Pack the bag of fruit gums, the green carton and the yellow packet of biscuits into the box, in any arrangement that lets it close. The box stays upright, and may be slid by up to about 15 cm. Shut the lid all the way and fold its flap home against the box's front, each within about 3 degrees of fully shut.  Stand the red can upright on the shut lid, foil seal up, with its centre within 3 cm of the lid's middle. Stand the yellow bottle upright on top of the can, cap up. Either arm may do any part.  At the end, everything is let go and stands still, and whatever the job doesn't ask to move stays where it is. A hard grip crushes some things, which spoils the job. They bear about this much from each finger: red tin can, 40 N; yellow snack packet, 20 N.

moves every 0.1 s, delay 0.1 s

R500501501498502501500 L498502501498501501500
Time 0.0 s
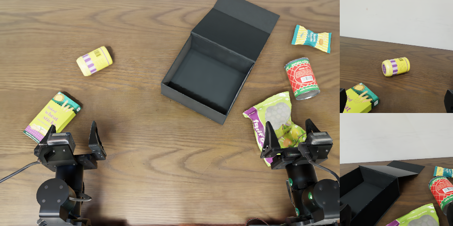C571 R564683312491509599599507509090 L441683312497512599599489505091

R501503502496503502500 L496504502495503502500
R503506504491507505500 L492508505490507504500
R505504505489512507500 L492506507487511506500
R507499507488515510493 L495499509487516507500
R511491508489519511493 L498493511488521509500
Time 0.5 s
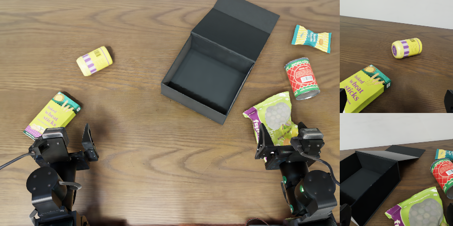C571 R562690312493524597599510505089 L435692313496531595599492507091

R514490509488521512493 L498493512488522510500
R512491510488522512500 L497494513488523510500
R511490511490522513495 L494496513488523511500
R509491511490521513500 L490496514488522512500
R508490512491521513495 L487496515489521513500
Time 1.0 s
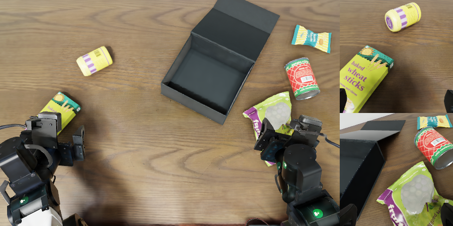C571 R564695314510549587596517480079 L431699316512558580599495489091

R506490513491520514500 L484496516490520513500
R504490514491520514495 L482497516489519513500
R503491515491520514500 L480499516488518513500
R503492516491520513495 L477501517488517514500
R503493516491520513500 L474503517488516514500
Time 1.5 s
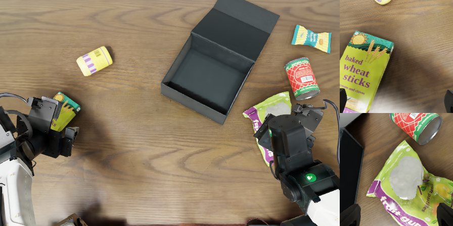C571 R566700316521571567587517454071 L427704320523578558594496467091

R501494516492519513495 L474505516487516514500
R500495517491518514500 L475506516486517514500
R499497517490518514500 L475507516486516513500
R498497518490518514500 L476507516486516512500
R497494516496513510500 L482503513492511510500
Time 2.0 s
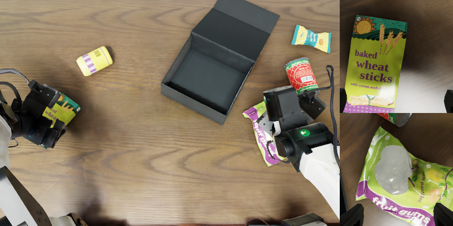C571 R567703318525587542572512431066 L419709324522592531587496451091

R497496516496513510500 L486501511496509508500
R499498515492514510500 L489499509497507506500
R499500517490516511500 L492498509498506505500
R498500517491515510500 L494497508500504504500
R497498516494513509500 L497495508501503502500
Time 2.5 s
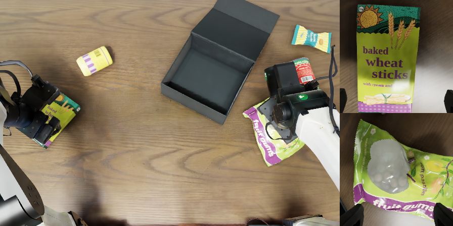C571 R567706320521596519556504417066 L415712325518596520583497444091

R498498516495512508500 L497494508502502502500
R499498515495511508500 L497495508
R499498515495511507500 L498495508
R499498514496509506500 L498496507
R499498513497508505500 L499497505
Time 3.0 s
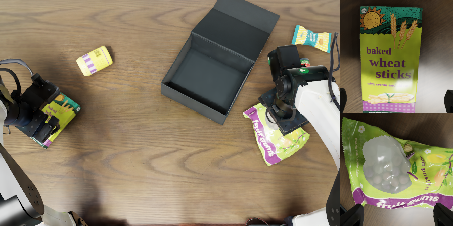C571 R567708322515599505546498411066 L415711326516596521582499443091

R499496512500506504500 L500499502
R500495511502505503500
R500494510503503502500
R501494510503503501500
R501494510503502500500
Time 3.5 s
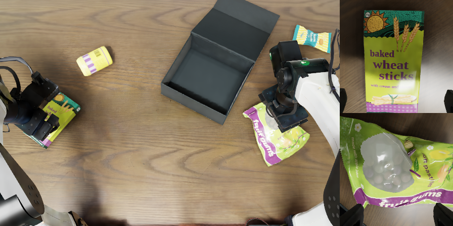C571 R566708323511599501542496409066 L414711327516596521582499442091

R501494510503502500500
R501495508
R501498504
hold
hold
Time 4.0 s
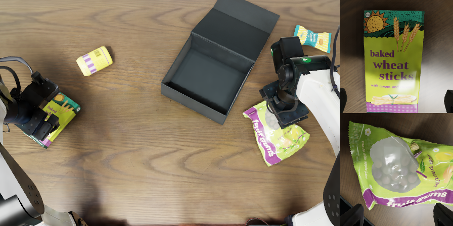C571 R566707325511599503541499409066 L414711327516596521582499442091

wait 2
R501502500
R501506500500501500500
R502515500
R502523498499502500500
R503530494
R503532490496501499500
R503529490496501499500
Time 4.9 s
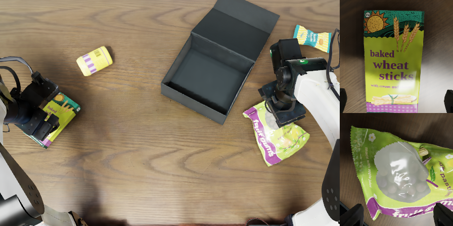C571 R567713328511599505539500408066 L414711327516596521582499442091

R503522490497500500500
R503519490497500500500
R503517490
R502518490497499500500
R502518489497499499500
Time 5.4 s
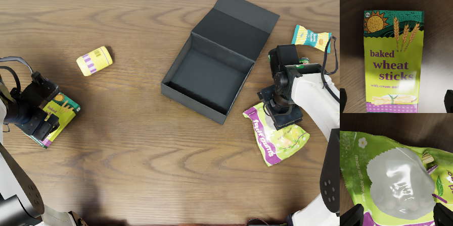C571 R568719328511599505538500407066 L414711327516596521582499442091

R502517490497499499500
R502516490496499500500
R502515490497499500500
R501513490497499500500
R500510489497499500500
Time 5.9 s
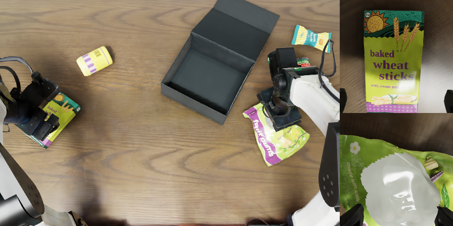C571 R568722328511599505537500407066 L414711327516596521582499442091

R500509489497498500494
R500509489497498500494
R500508490497498500488
R500508490497499500488
R500506492498499500488
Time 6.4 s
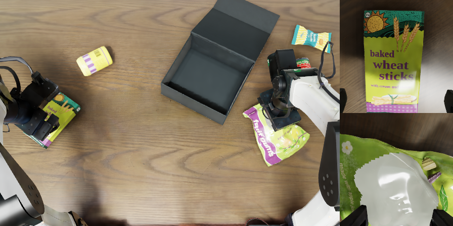C571 R568723327511599503537499407053 L414711327516596521582499442091

R500504495499499500488
R500502498499499500488
R499500499500499500488
R499500499500499500488
R500500499500499500488
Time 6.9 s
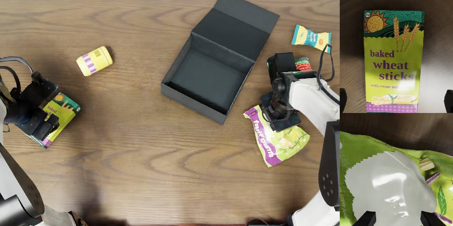C571 R569724326511599502538498407035 L414711327516596521582499442091

R499500499500499500488
R499500499500499500488
R500500499500500500494
R500500499500500500494
R500500499500500500494
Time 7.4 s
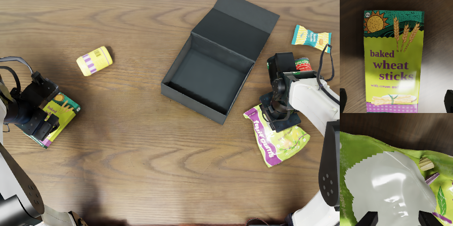C571 R569724325511599502538498407033 L414711327516596521582499442091

R500500499500500500504
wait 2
R500495499 L499502500
R500490499 L498504501
R498475501500497500500 L499513502
R495461504501494500500 L498521504500501499500
R494452515505494500500 L499524503
R491444526510490501500 L504529500
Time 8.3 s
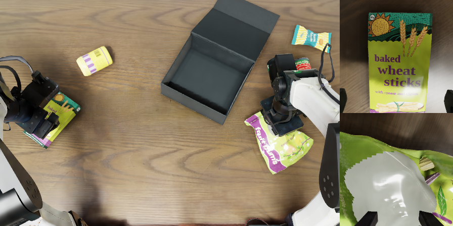C571 R569719321512599495541490409033 L413714330516596523581500442091

R488442525510486501500 L507533499
R486443522508484501500 L510536496496501499500
R485443522508482501500 L510530493496500498500
R484443521508481502500 L507522492496499499500
R483443521508479502500 L503517491496498499500
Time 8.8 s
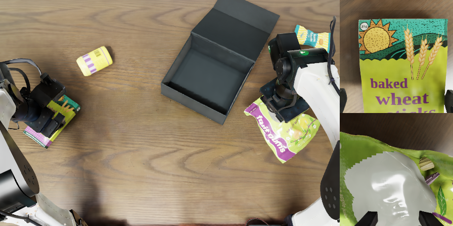C571 R565704325511599497556492418033 L415722333517596523580501440091

R482442521508478502500 L503512489496499499500
R480444520508476502500 L503510490497499500500
R479447519508474502500 L502509490497499500500
R479454518506473502500 L503509490497499500500
R479459518505472502500 L503509490497499500500
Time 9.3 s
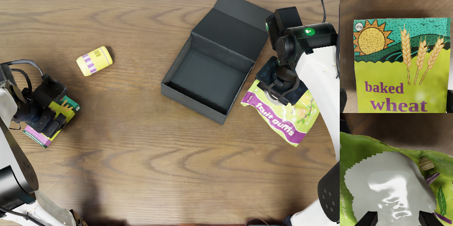C571 R559687330509600504578496437033 L415724333517596523580500440091

R478467518504472501500 L501507492498499500495
R478472516503471501500 L500504496499499500495
R478475515504471501500 L499502498499499500490
R478477515505472502500 L499501499499499501490
R478479514505472502500 L499501499499499500490
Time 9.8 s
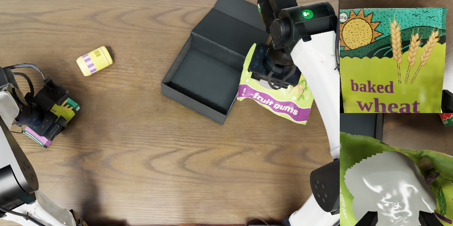C571 R552677334505600508595498468033 L416726331518596521580498441081

R477481514505472502500 L500501499500500500490
R477483513504471502500 L500501499500500500490
R477484513504471501500 L500500499500500500490
R477486513505471501500 L500501499500500500490
R477487513505471502500 L500501499500500500490
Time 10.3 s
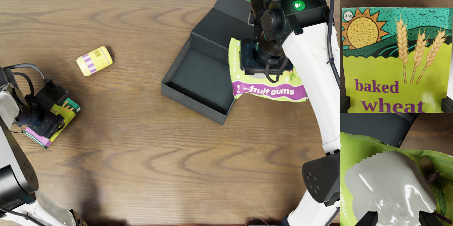C571 R545673339501599512600499503033 L415726331517596521581498441067

R477490512505471502500 L500501499500500500495
R477493512505471502500 L501500499500500500495
R476497512504471501500 L501501499500500500495
R475500514504471501500 L500500499500500500505
R474505515502471501500
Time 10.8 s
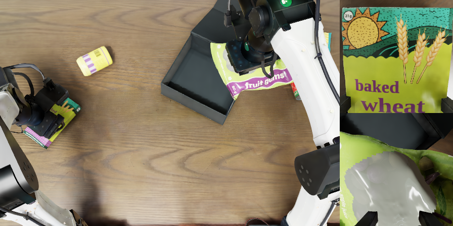C571 R539675341496599511593499537033 L415726331517596521581499441067

R474509514501472501500
R475514514500472501500
R475518513500472502500
R475521514501473502500
R476524513501473503500
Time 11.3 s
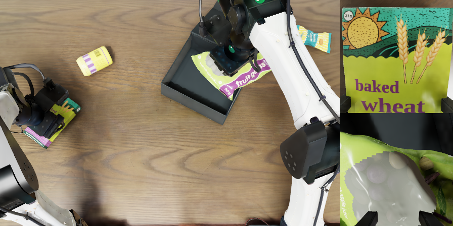C571 R532685346494600505572501569033 L415726331517596521581499441067

R474528512501476503500
R473532510500478502500
R478527505499483501500
R479520504499489501500
R479512506500494502500
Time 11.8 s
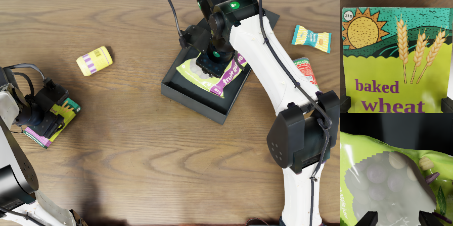C571 R525696350493600504554501584033 L415726331517596521581499441067

R482513507500497503500
R484515508501498503500
R488522507502499503500
R492533502
R494528496
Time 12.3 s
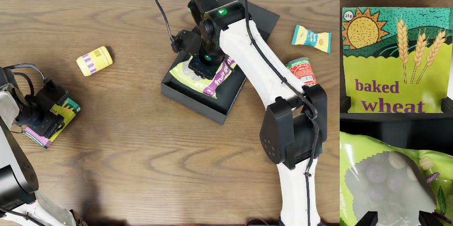C571 R521707353491600505550500586033 L415726331517596521581499441067

R495526496
R494527500
R494530499
R495530497
R495524497
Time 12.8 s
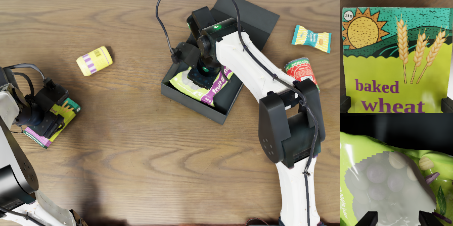C571 R521718352491600505550500587033 L415726331517596521581499441067

R495518498
R494510500499500502518
R494506500499500502518
R494503500499500501511
R495499499
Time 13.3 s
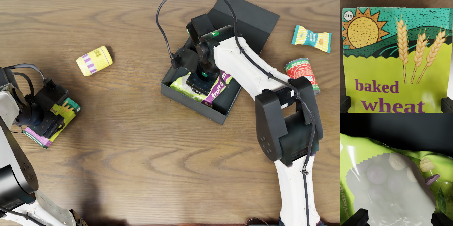C571 R521723352491600504550501587050 L415726331517596521581499441067

R495490499
R495480500
R493468503
R491459509504500503500
R490461511505500504500
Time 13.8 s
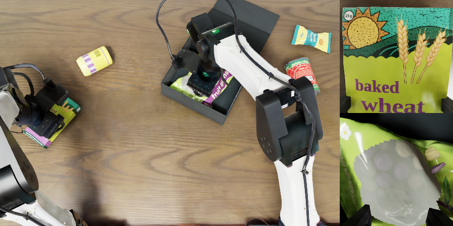C571 R522719350493600499550504587050 L415726331517596521581499441067

R490462510505500504500
R491461510505500504500
R491462510506500504500
R491465509506500504500
R492467508505500504500
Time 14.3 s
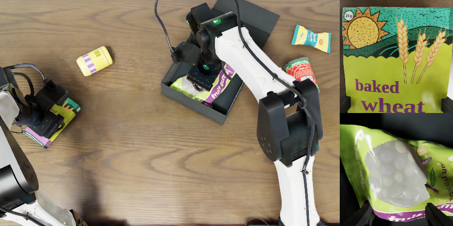C571 R521713350494600499550504587050 L415726331517596521581499441067

R491469508506500504500
R491469509506500504500
R492470507505500504500
R492468508506500504500
R492471507505500504500
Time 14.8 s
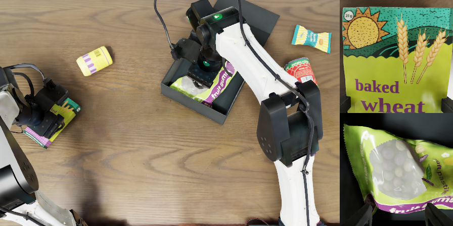C571 R521709351494600499550504587050 L415726331517596521581499441067

R492474507505500504500
R492476507506500504500
R493479506505500504500
R493479505505500504500
R493479505504500504500
R493480505505500504500
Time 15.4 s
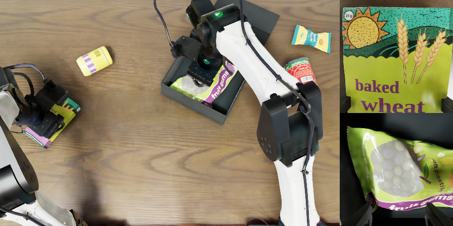C571 R521707351493600500550503587050 L415726331517596521581499441067

R494483504504500503500
R496489501
R498496500
hold
hold
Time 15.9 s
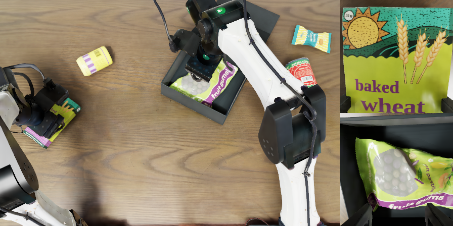C571 R519702353490599504549501587050 L415726331517596521581499441067

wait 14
R504500501499503500500 L501495499
R507499502499506501500 L501491499
R513496506500513502500 L505480500
R520492509500518503500 L508470503
R527490511500524504500 L516463509
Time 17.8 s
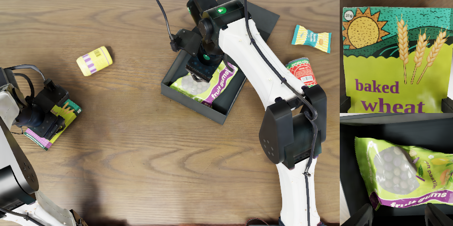C571 R521702353490599504557503582050 L418726327519597516581494441067

R530489513500526505500 L520457519506499503500
R529491512500527505500 L525455524507498503500
R527493513500528505500 L527457525507497503500
R526495513500528506505 L529459524507496503500
R527495514500528506505 L530461522507495502500
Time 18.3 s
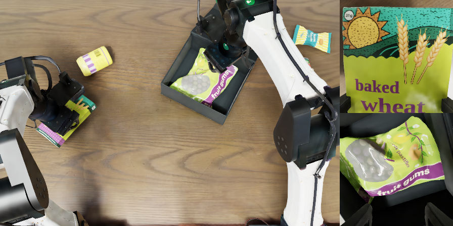C571 R532698356488599507579505561051 L429718330519597515579494440067

R528496513500528506500 L531461522507495502500
R528496514500528505500 L531461522507494502500
R527497513500528505500 L533462522507494502500
R527498514501528505500 L534463522507494501500
R528498514501528506500 L534464521507494501500
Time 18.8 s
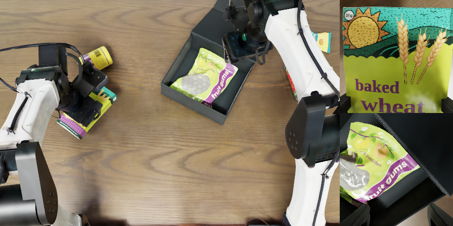C571 R542697361486598511595510530055 L445711333517597515580495441067

R528499513500529505500 L535464521507494501500
R529499513500529505505 L536465521507494501500
R528500514501528505505 L536467521507494500500
R529501515501528505500 L536470520506494500500
R530503514501528505500 L537473519505494500500
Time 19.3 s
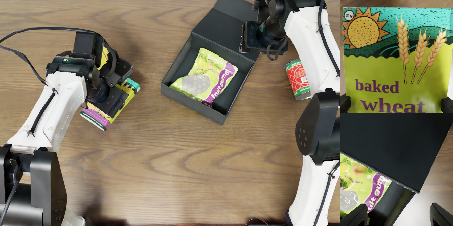C571 R553697365486598517599515495059 L461704337516597518582497443067

R530504514500529505500 L538477519504495500500
R530506514499529505500 L539480519503495500500
R530508514499529505500 L539480518503495500500
R530508517500529505500 L539480519503494500500
R531510519500529504500 L539480518504494500500
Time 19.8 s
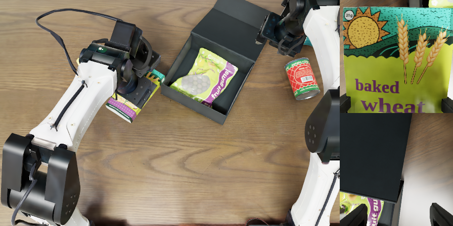C571 R563696368487597521590520460059 L477700341515597518583497444067

R532512521500529504500 L539481519504495500500
R533516522500529504505 L540482517504495500500
R533519520499529504505 L540482518504495500500
R534519519498529504500 L541484517504495500500
R535519520499529503500 L541485518504495500500
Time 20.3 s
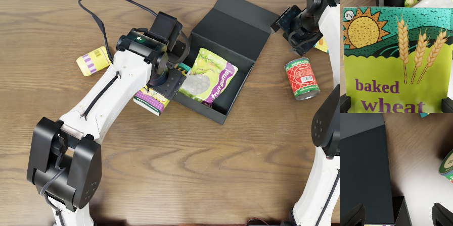C571 R573697373489596526569526432063 L494697345515597519584498446067

R536519519499529503500 L541487517504495500500
R536521518498529502500 L541488517504495499500
R537522519498529502500 L541489517504495499500
R537524517498530502500 L541490517504495499500
R537526515497530503500 L541493516504496499500
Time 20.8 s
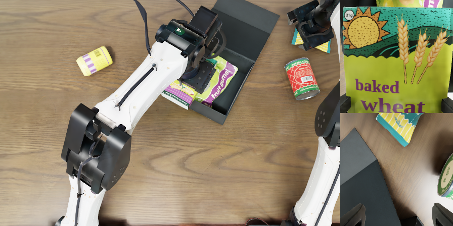C571 R584700379493596529540529413063 L511697349513597519586498448067

R537527514497530503500 L540494515504496499500
R529523511498522501500 L527493512504497499500
R528524509497521501500 L523492511504497499500
R527523510498520501500 L521491511504497500500
R526524510498519500500 L521491512504497499500
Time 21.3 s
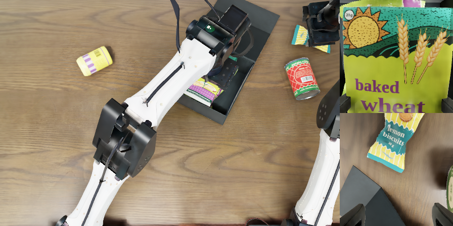C571 R593703383497596529511529405063 L524699352513597519587498450067

R526526507497518500500 L518494509504498499500
R524525506497516500500 L513495507504499499500
R522523506497514500500 L509493506504499499500
R521523505497512499500 L507493506503499500500
R520522505498510499500 L508493506503499500500
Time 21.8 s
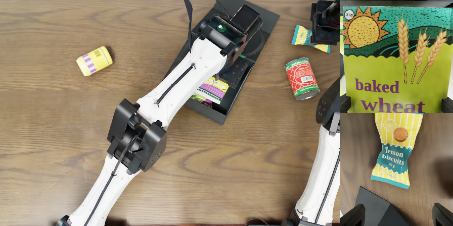C571 R598707386499596529492529404063 L529701353513597520587499451067

R517521503497508498500 L507493506504499499500
R517521502497508498500 L505494504504499499500
R518521503497508498500 L504494504504499499500
R518522503497508499500 L502496502
R517522502498506498500 L502493502
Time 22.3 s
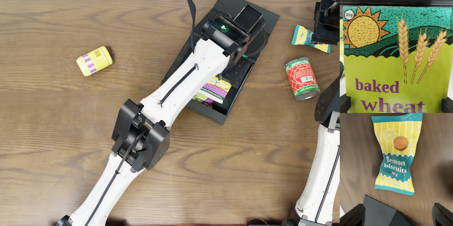C571 R601708387501596528484528405063 L531702354513597520588499452067

R514521501498504498500 L501491502
R511520500497503498500 L501489502503500500500
R510516498497503498500 L501489502503500500500
R511516499497502497500 L502488502503500500500
R511516500497502497500 L502488502503500499500
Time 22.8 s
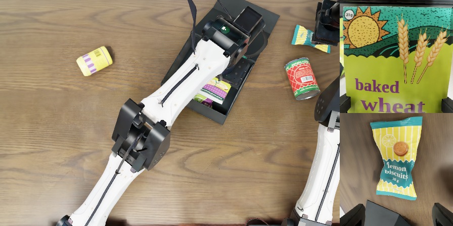C571 R602709388501596528481528406063 L531703354512597520588499452067

R510516500498502498500 L503489503503500499500
R507513499 L501493503
R504506498 L501493503
R501504499
R499504499
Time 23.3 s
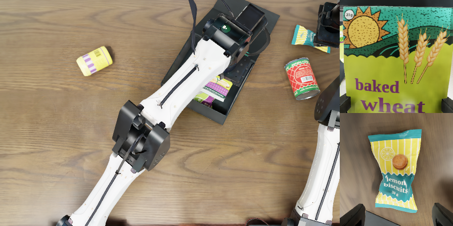C571 R605712388504596527479527406063 L532700355513596523588500452067

R498503499
R498503499
hold
R499499501
R499499501
R499498501
R499498501
R499499501
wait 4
R499498501
R499498501
R500501502 L500504500500500500508
R500505504501499500500 L500507500
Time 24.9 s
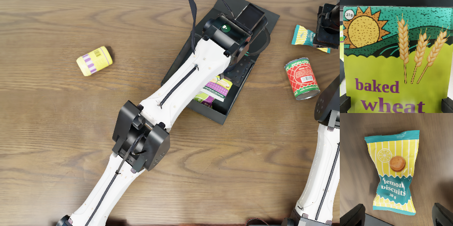C571 R605713388504596526479526406063 L531700355513596523588500452067

R501515507502499499500 L500517499
R502525510 L498525497
R501533503 L496527496
R501533503 L497522496
R500530501497500501500 L497514497
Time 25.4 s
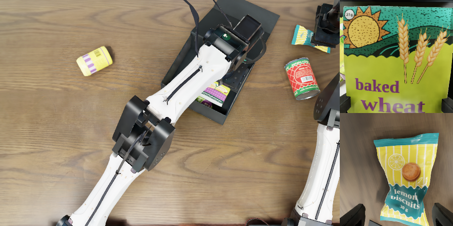C571 R606718392505595531480531407063 L532713355511597521588500452067

R500524500 L498506497
R500511502 L499497498502500498515
R500503501 L498498497501500499515
R500502501 L497495497500500499509
R500502500 L498490498
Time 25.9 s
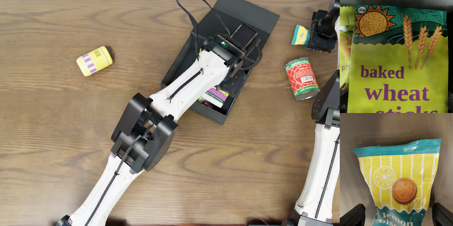C571 R606725392504596528479529406063 L532718355512597522588500452081

R499502499 L499482498
R499502499 L499475498
R499503499500500500495 L500462500
R500503499500500500495 L503452503503500497500
R500501497499500500495 L503447507504499493500
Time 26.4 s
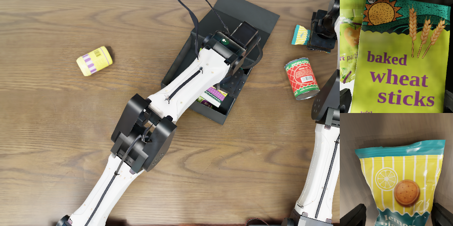C571 R606726392504596529479529407060 L530714353509598519588501452082

R500498498499500500495 L503449510503499491500
R499498499499500500495 L498454512501498487500
R500497500500500500495 L498455519501497482500
R501496501501500500495 L492463522498496480500
R501497502501500500495 L492458524499496476500
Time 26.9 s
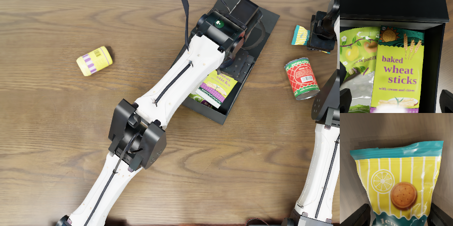C571 R606726392504596528479528406053 L531696358521595523588492454082

R500497501501499500495 L494461523498497474500
R500497501 L495462522497498472500
R500497501 L495461521496498471500
R499497501501499500508 L496460523496498470500
R499497501 L497465524496498469505
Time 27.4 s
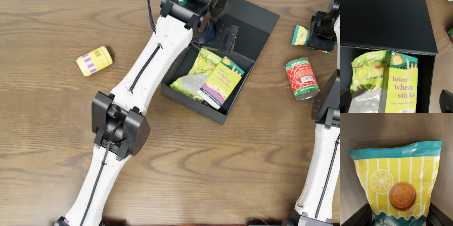C571 R606726392504596528479528406050 L526688370546586522585465461082

R499497501 L498478525494499469505
R500497501 L496495522489500471500
R500497501 L496505521487500472500
R499497501 L496510523486500473500
R499497501 L495510521485500473500
